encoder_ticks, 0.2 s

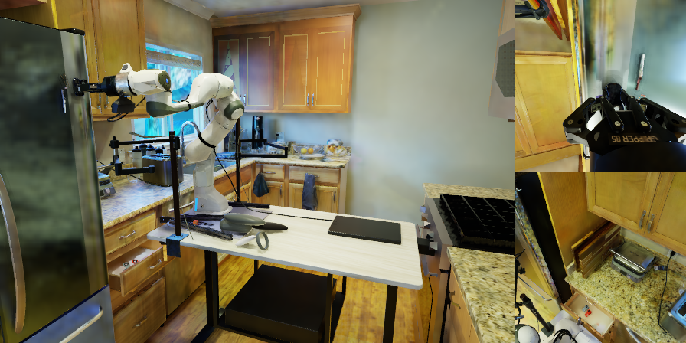R joints 2 -42 69 -108 -47 129 87, 166 593 623, 96 25 -9, -25 97 0, 33. Camera -934 1558 578, 36 -91 -20, -93 -37 0
2074,1576,2838,821,1517,3511,3033,33

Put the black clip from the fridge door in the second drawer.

2101,1565,2830,818,1531,3490,3026,0
